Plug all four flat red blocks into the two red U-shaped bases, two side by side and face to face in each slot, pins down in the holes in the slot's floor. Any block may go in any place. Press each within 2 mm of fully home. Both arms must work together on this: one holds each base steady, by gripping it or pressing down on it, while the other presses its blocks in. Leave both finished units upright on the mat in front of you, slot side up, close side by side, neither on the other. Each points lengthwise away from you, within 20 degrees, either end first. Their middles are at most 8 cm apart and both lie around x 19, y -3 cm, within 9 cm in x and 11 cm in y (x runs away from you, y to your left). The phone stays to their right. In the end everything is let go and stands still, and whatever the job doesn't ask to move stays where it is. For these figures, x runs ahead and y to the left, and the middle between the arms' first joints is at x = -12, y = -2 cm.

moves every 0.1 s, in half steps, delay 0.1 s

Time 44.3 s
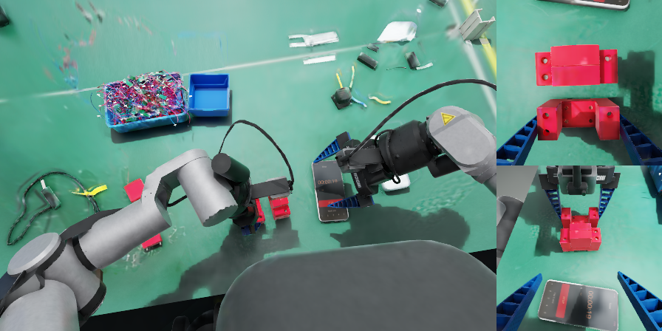C572 R538696303433572483475499597100e611627257 L501715294533594508523500403090e425643253

L500500500500500500514
L500500498500500500512
L494484497500500500511
L488470496
L466440497499490504500
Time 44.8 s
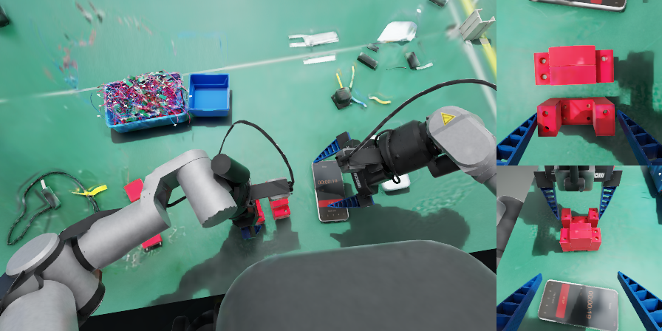C572 R538696303433572483475499597100e611626257 L501713293533594508523500403100e424643252

L446418494499482506500
Re505488507 L423436491496456514500
Re505486507 L403466486491432521500
L398490479486426524500
L400498479483424522500
